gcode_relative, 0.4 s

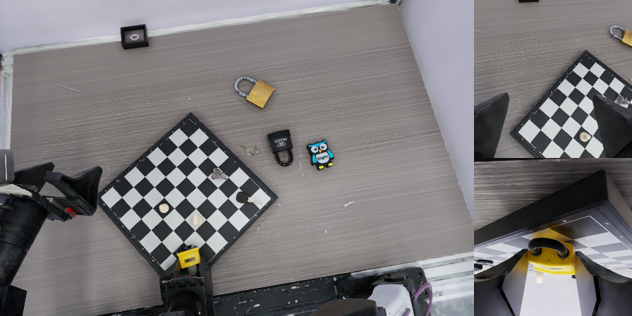R 123 106 42, 36 -4 -93, 7 100 -2, 48. L 317 257 246, 90 -30 -32, -26 -95 17, 87. Camera 152 0 755, 26 -4 -96, -16 -99 0

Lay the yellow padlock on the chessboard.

T1 G91 G1 X0.0 Y0.1 Z0.6 A-0.3 B0.1 C0.1 S76.5
